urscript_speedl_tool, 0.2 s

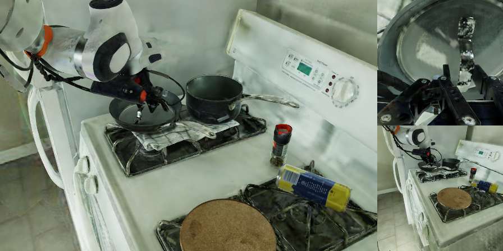R -120 513 812, 14 94 31, -91 0 42, 36. Camera 594, 0 58 81, 100 0 0

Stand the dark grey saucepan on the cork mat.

speedl(in_tool([-0.001, 0.002, 0.000, 0.00, 0.00, 0.00]), a=5)
rq_move(152)
